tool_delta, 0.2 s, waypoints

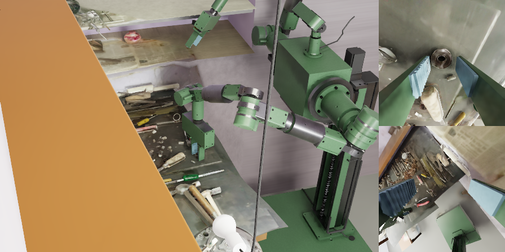R 13 940 1942, -55 83 -13, 31 35 88, 86. L 32 1201 1521, 1 100 0, 54 0 -84, 41. Camera 1220, 0 58 82, 100 0 0

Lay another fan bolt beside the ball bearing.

R500500500500500500499 L492493470500500504493
